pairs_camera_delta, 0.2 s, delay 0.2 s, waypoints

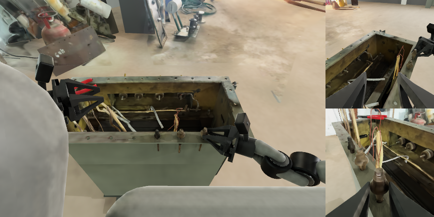R 143 83 517, -87 -23 45, 48 -64 61, 24. L -170 -35 415, 87 -22 45, 47 64 -61, 40. Base. Camera 1086, 0 -70 -72

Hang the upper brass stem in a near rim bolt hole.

R: position x=+0 y=+3 z=+3 rotation rx=+0.5 ry=-0.1 rz=+0.0 grip=+18 | L: position x=+0 y=+0 z=+0 rotation rx=-0.2 ry=-0.3 rz=-0.3 grip=+2 | base forward=+0 left=+0 turn_left=+0.0
